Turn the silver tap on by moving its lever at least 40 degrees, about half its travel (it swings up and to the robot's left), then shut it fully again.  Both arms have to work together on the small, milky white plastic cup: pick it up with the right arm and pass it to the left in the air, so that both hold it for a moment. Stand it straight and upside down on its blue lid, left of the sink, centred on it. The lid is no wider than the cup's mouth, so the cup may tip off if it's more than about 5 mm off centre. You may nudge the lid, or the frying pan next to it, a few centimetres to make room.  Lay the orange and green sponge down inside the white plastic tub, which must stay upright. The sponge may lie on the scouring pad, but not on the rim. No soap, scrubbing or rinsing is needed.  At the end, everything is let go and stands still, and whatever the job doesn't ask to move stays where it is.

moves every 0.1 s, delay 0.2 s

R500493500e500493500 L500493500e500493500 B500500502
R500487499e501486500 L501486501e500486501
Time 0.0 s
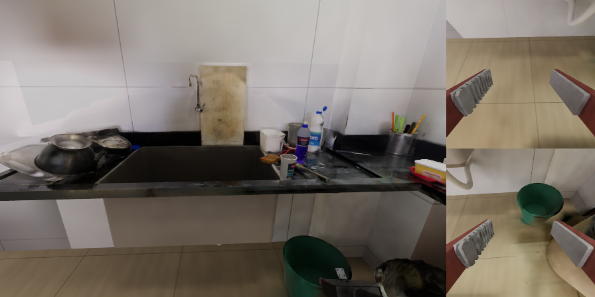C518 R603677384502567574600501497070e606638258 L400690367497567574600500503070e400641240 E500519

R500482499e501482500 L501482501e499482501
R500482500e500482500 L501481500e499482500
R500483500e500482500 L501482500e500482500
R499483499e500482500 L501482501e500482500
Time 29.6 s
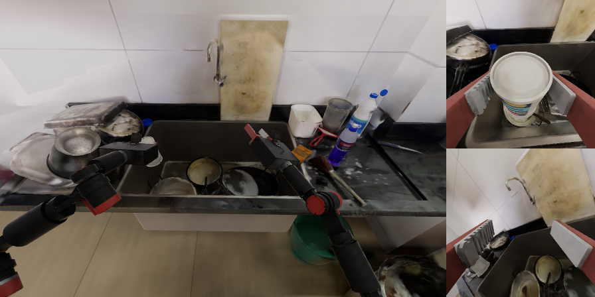C544 R526602383458492590573556539069e589636256 L432619382508551586600499491055e374616284 E500544

B518505500
B518504500
B519504500
B519504500
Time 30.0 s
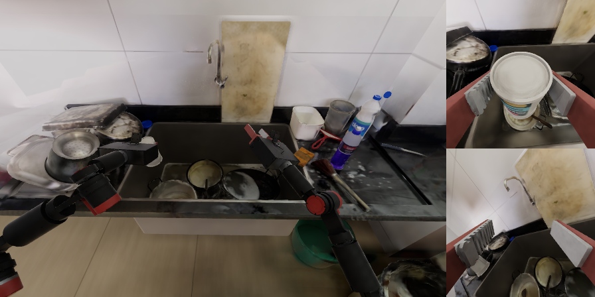C544 R526602383457492590573556540069e589636256 L432619382508551586600499491055e374615284 E500544

B519504500
B518504500
B518504500
B518504500
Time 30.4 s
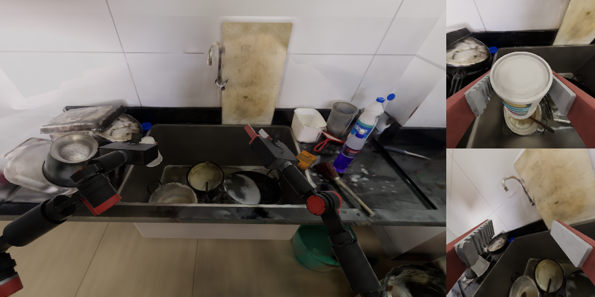C544 R527603382459492591573556539069e588637254 L433620382509551586599499490055e374617285 E500544

B518504500
B519504500
B518504500
B518504500
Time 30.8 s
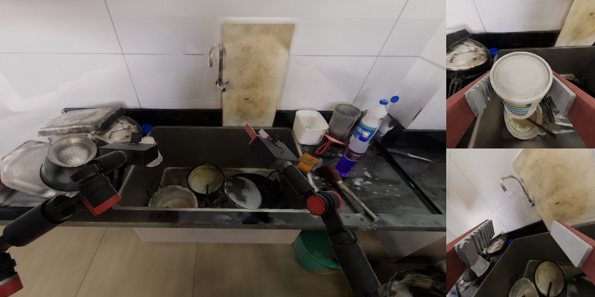C543 R528601385458492590573556539069e591635258 L434618384508551586600499491055e376615286 E500544

B518504500
B518504500
B519504500
B519505500
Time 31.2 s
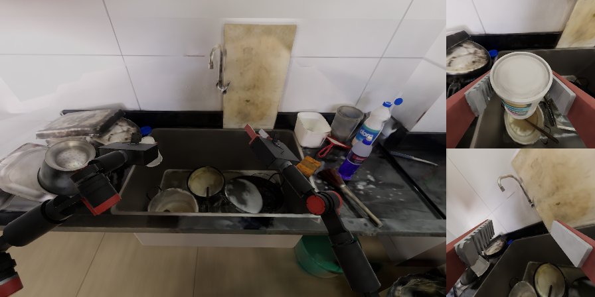C544 R523603384458492590573556539069e585637256 L429621383509551586600499490055e370617285 E500544

B519505500
B518505500
B518504500
B518504500
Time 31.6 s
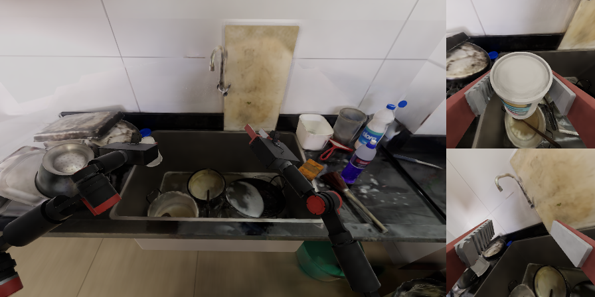C544 R529604385457492590573556540069e593638258 L435621383507551586600499492055e378618284 E500544

B518504500
B519504500
B519504500
B519504500
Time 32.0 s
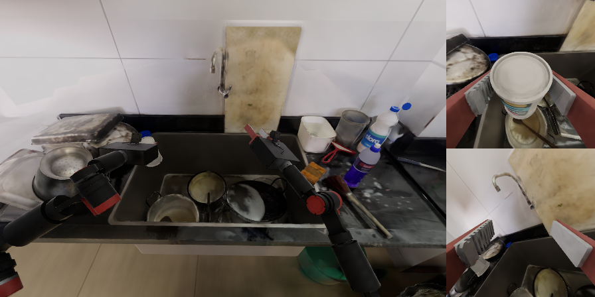C544 R524601384457492590573556540069e587635257 L430619383508551586600499491055e372615284 E500544

B518504500
B518504500
B518504500
B518504500
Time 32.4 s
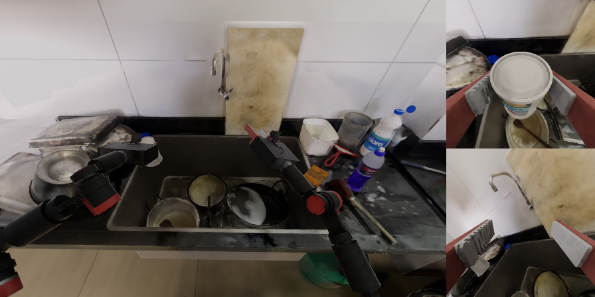C544 R529604380456492590572556540069e594638254 L435622378507551586600499492055e378618279 E500544

B518504500
B518504500
B518504500
B518505500
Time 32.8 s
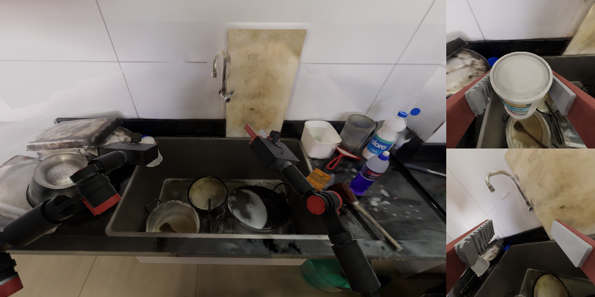C544 R523604381457492590573556540069e587638254 L429621380508551586600499491055e372618282 E500544

B519505500
B519505500
B519504500
B518504500
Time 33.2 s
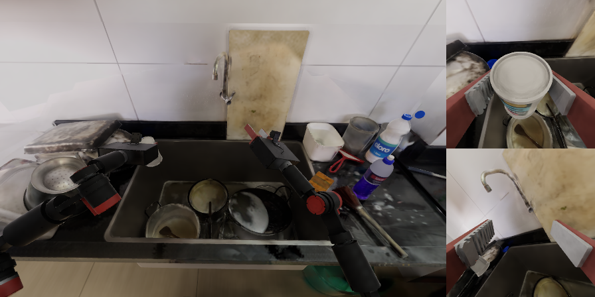C543 R523600386457492590573556540069e587634259 L429618384508551586600499491055e372614286 E500544

B518504500
B518504500
B518504500
B518504500
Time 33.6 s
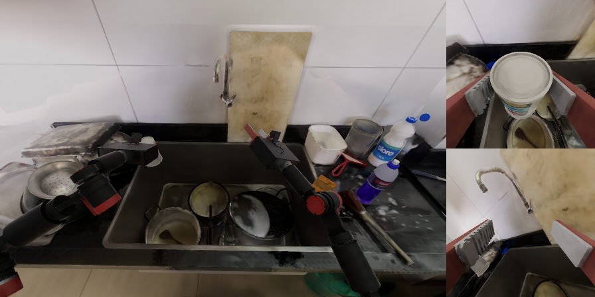C544 R527602383457492590573556540069e591636257 L433619382508551586600499491055e376616284 E500544

B518504500
B518504500
B519504500
B519504500
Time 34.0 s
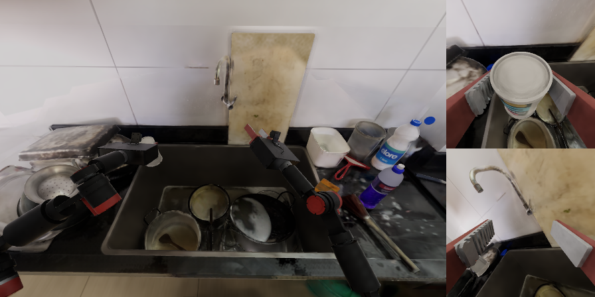C544 R524604383457492590573556540069e588638257 L430622382508551586600499491055e373618283 E500544

B519504500
B518504500
B518504500
B518504500
